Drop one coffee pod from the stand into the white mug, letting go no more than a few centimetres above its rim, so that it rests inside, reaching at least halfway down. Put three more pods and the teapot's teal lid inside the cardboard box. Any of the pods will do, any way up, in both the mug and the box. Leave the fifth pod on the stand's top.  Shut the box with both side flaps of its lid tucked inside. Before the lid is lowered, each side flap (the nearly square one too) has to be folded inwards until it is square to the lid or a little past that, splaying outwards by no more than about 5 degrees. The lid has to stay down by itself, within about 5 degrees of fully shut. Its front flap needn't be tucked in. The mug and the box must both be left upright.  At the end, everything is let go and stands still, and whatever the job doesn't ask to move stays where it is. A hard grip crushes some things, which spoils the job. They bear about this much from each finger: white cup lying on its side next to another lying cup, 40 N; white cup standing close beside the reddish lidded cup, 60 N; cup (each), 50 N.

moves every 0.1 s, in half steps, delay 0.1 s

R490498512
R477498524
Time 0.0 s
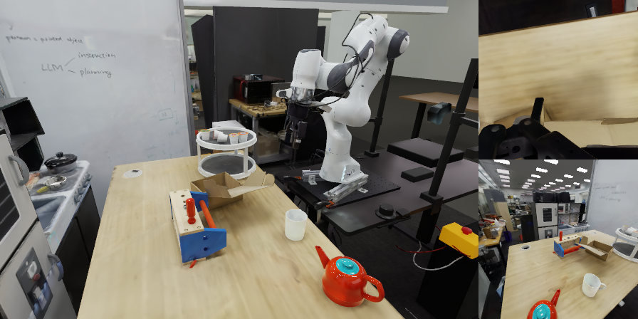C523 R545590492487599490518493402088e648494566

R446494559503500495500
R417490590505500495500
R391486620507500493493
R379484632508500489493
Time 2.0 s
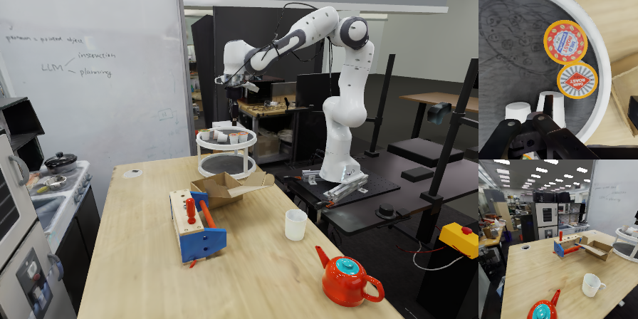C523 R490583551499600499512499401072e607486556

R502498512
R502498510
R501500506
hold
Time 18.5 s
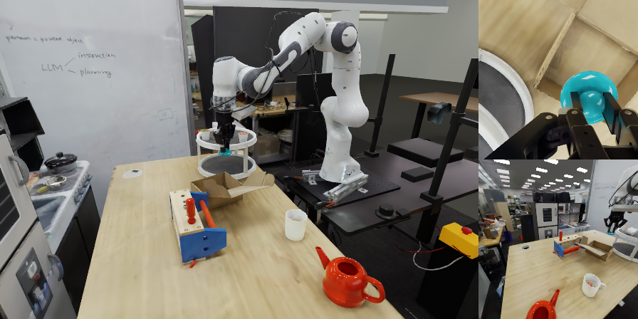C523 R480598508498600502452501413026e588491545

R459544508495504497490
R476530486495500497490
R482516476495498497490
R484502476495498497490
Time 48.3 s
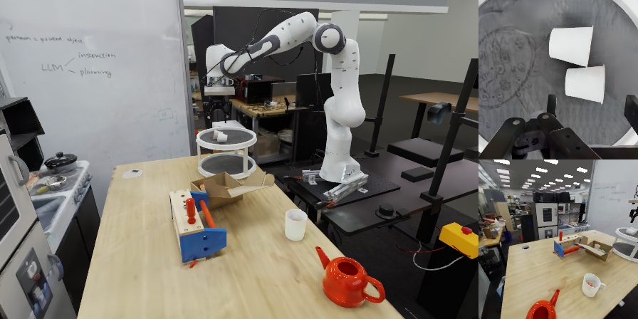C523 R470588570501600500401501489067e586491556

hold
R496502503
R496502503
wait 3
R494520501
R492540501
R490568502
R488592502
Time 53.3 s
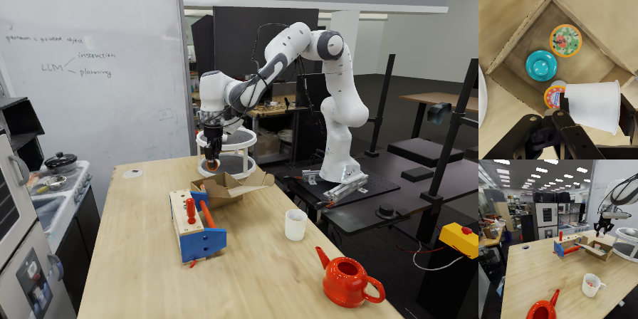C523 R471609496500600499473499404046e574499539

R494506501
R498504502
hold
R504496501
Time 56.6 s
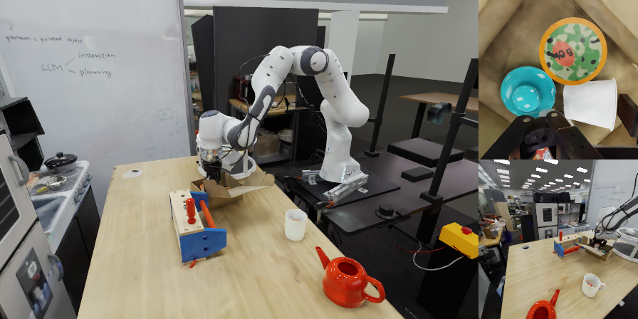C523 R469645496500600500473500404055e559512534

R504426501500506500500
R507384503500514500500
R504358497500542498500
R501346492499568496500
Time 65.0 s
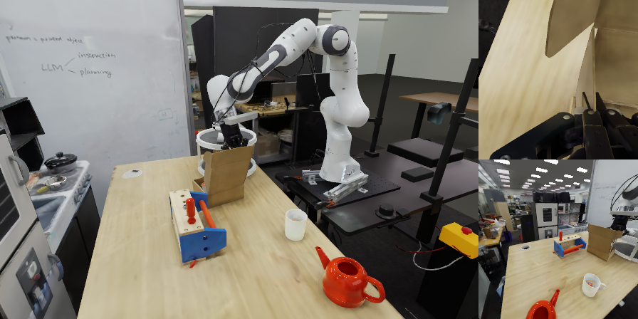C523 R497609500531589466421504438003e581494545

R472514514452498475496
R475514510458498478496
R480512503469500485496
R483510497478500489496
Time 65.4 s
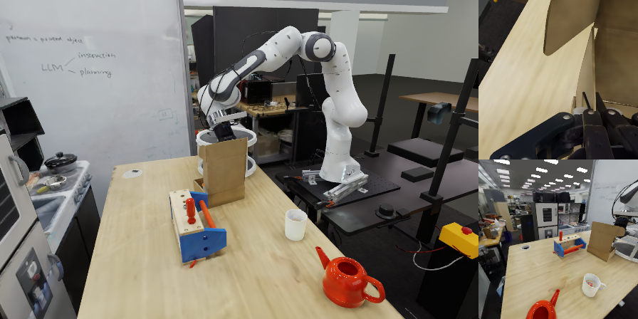C523 R495611505543574448422501437003e570500547

R487508492485500496496
R491508491492502499496
R491506491494502501496
R491506491494502501496
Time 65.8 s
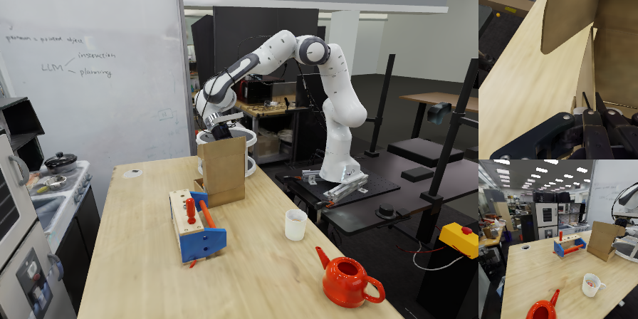C523 R494611505546569445423501436003e566503547

R491506491494502501496
R491506491494502501496
R493504493
R493504497
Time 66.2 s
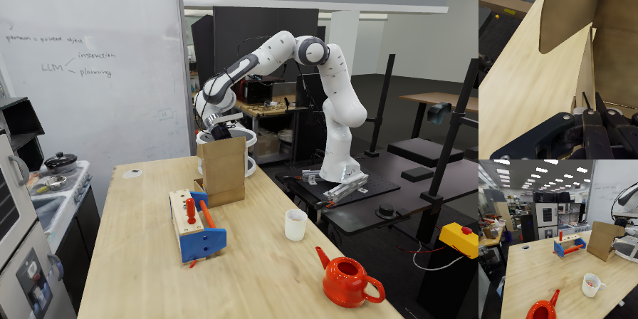C523 R494611504546568444423500436003e565503547

R496502499
hold
hold
hold
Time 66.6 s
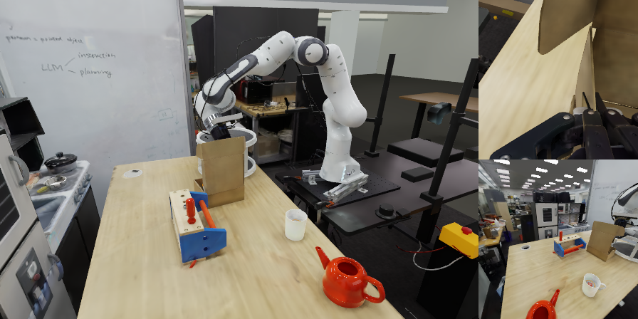C523 R493612504546568443422499437003e565504547

hold
hold
hold
R500500500500502502521
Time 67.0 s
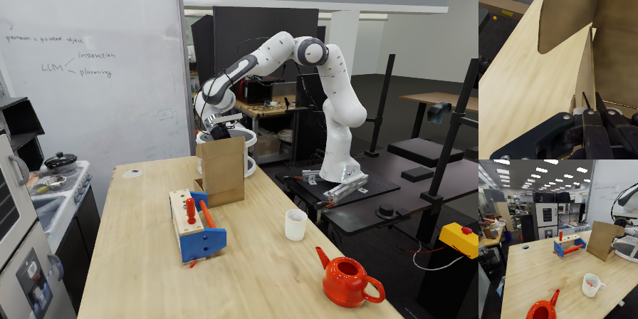C523 R493612504546568443423499437003e565504548

R500498500500502502521
R500498500500502502520
R502498502500500500511
R498486512
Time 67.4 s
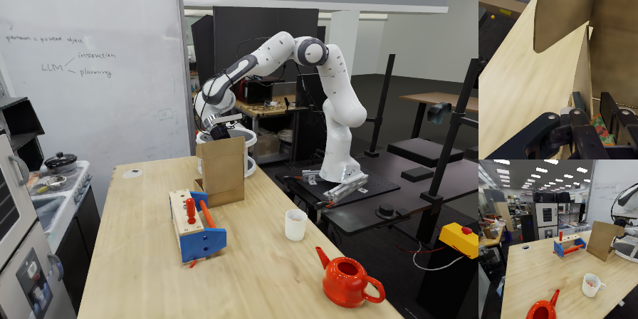C523 R492612504545568442422498437024e564504548

R492474524
R478444540509502505500
R470414553515502508500
R472390555533504517500
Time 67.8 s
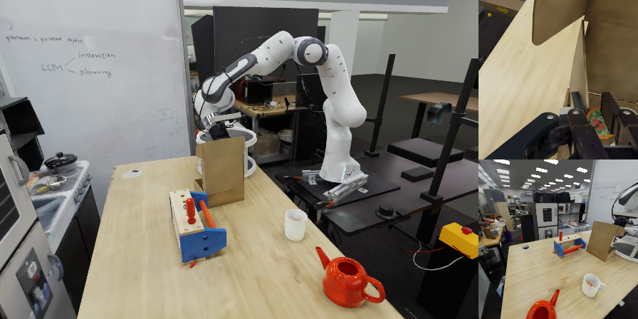C523 R489610506543569442422497438025e565503548

R479372550548506523500
R489368534559510529500
R493374519564512535500
R501392496564514537500
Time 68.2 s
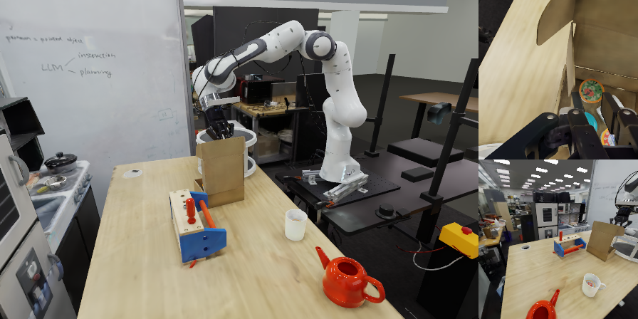C523 R483594513532584457421499439025e574497549

R510412484564516537500
R517438465562516537500
R521454450562516537500
R524468432560516537500
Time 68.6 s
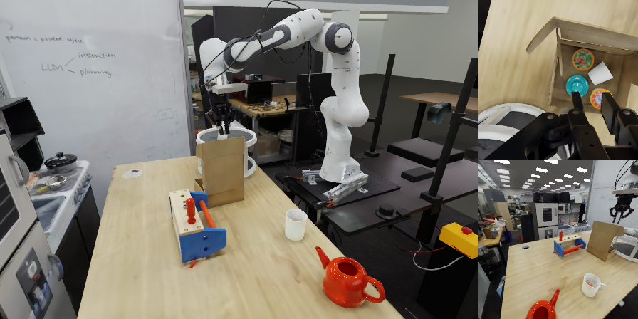C523 R482580508513598485418503443025e587491546

R526474419561516539500
R523482415561516539500
R521486416559516541500
R511500429554516538500
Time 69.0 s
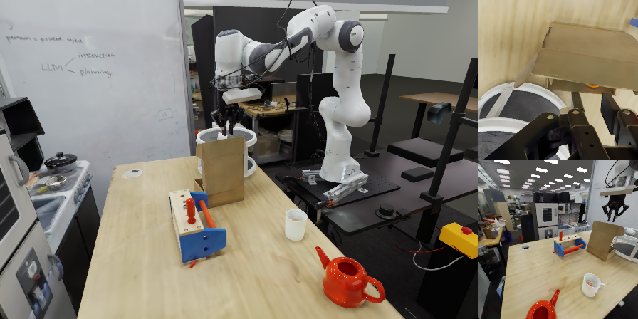C523 R485577494494599515414503448025e592490542

R504514445552516532500
R486556464536514523500
R472594476522510513500
R465618493513508506500
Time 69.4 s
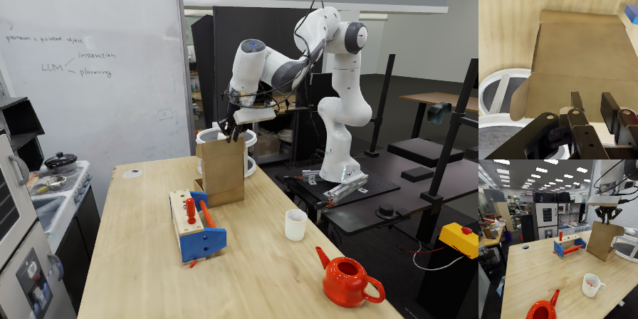C523 R489581483481591536412501452025e590492535

R462626504507506505500
R463598522498506502500
R466568540490506500500
R465530560479504493500
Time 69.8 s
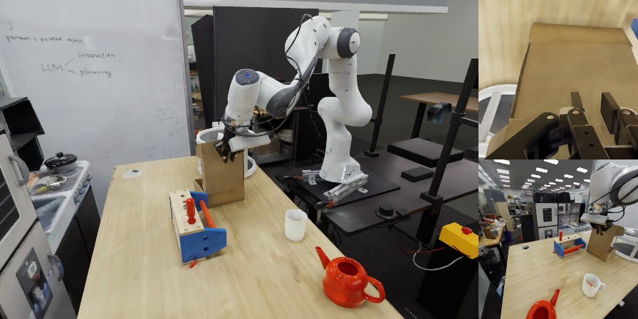C523 R485600482482591538411502454025e582497531

R469506572468504489500
R471498577457502482500
R476496579450500477500
R475508587452498477500
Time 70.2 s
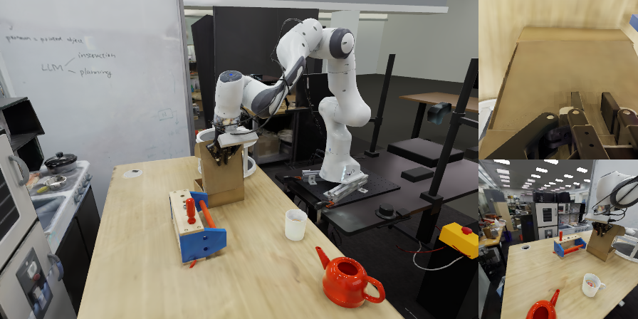C523 R478604490490597523410501456025e579497535

R472522591456498480500
R471548589472498488500
R470568582485498494500
R476584564493496497500
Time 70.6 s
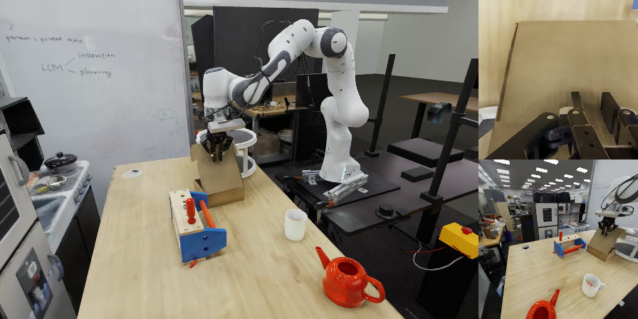C523 R473608504500600502410500456025e577497541

R479592548
R487580534
R492566528
R495554521
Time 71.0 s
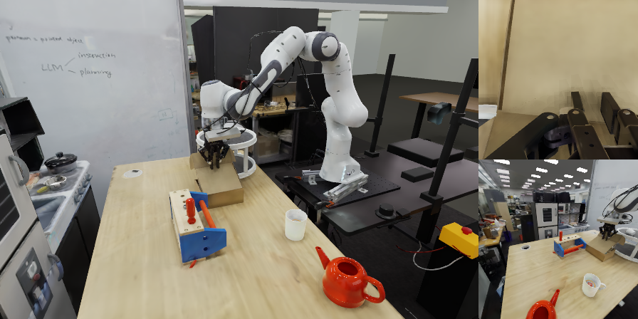C523 R470620511501600499410500456025e571500542

R497546519
R498544516
R498544514
R500542514
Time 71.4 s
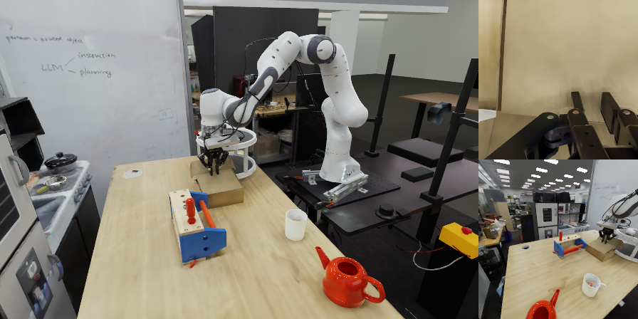C523 R469628512501600499411500455025e568502541

R500538512
R502526512
R504514510
R500500500
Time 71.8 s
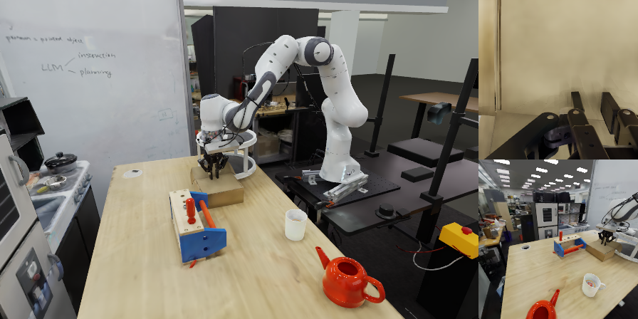C523 R468632513501600499411500455025e566504541

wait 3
R502482500
R502464502
R504414501500500500532
R509366505500500500532
R513338508502500498540
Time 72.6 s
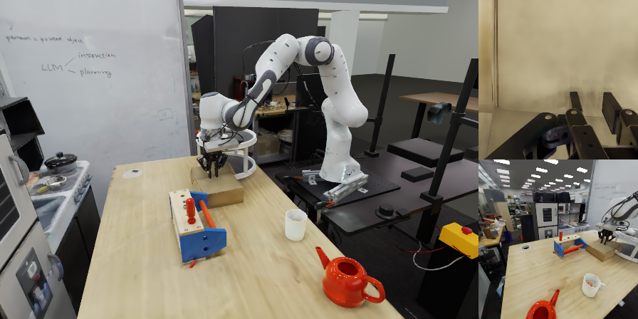C523 R467628512499600499411499455032e567503541

R517330507501500496540
R517364507501500496540
R513402506501500496533
R513448506501500496524
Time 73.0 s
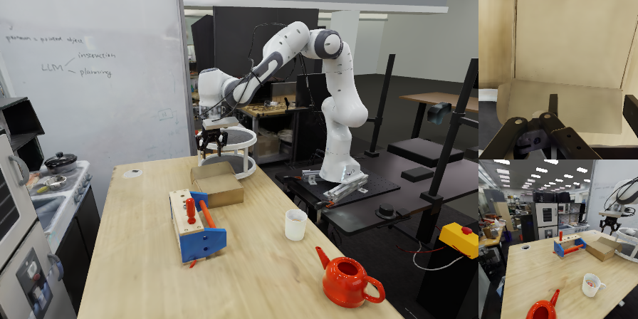C523 R467606512498600499411498455069e575497543

R511480506501500494515
R511494506501500494505
R511496506
R509496505
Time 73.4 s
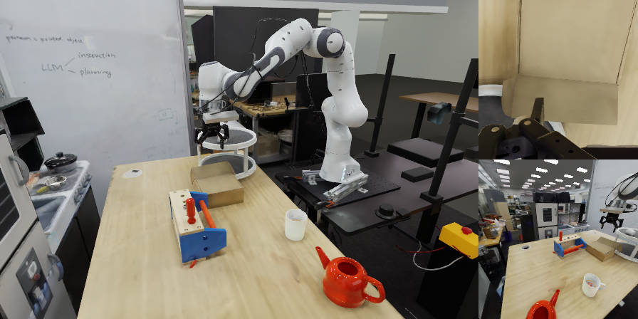C523 R467602512498600499411498455088e577496544

R509496505
R507494505
R503494504
R500494502
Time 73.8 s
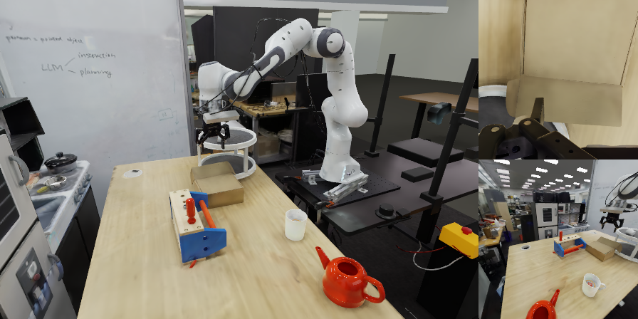C523 R468602512500600499411500455088e577496544

R500496502
hold
hold
hold
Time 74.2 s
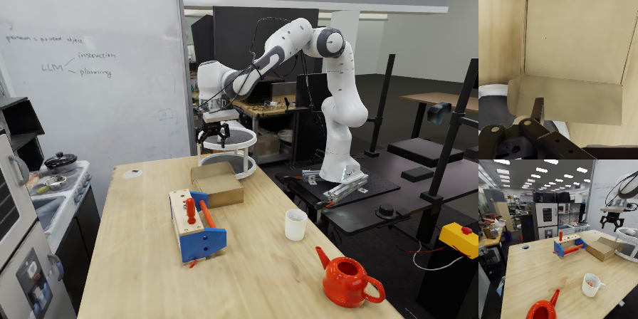C523 R468602513501600499411501455088e577496544

hold
hold
hold
hold
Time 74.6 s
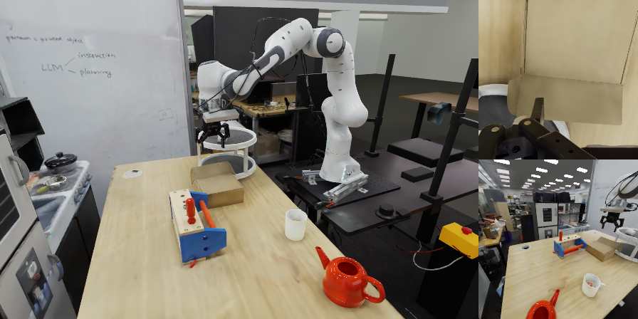C523 R468602513501600499411501455088e577496544

hold
hold
hold
hold
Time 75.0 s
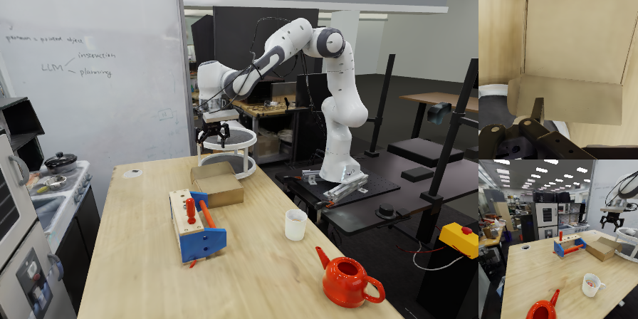C523 R468602512501600499411501455088e577496544

hold
hold
hold
hold
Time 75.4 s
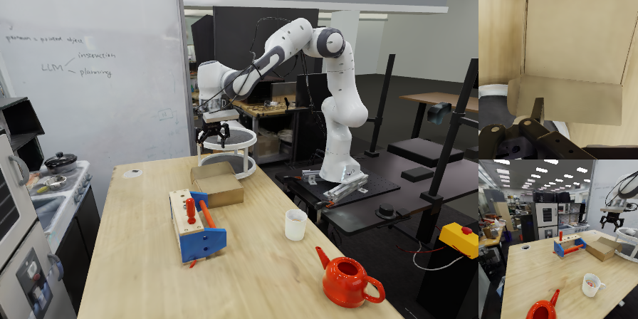C523 R468602512501600499411501455088e577496544

done
